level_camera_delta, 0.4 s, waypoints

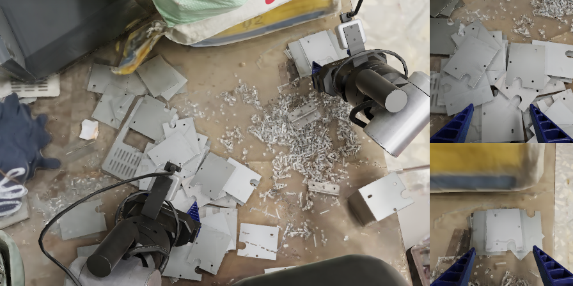R 224 1033 441, -24 70 67, 94 0 34, 70. L -69 1042 175, 28 75 60, 91 -2 -40, 67. Camera 1097, 0 97 26, 100 0 0

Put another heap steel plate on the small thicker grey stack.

R500500500500500500499 L543485525502520502499
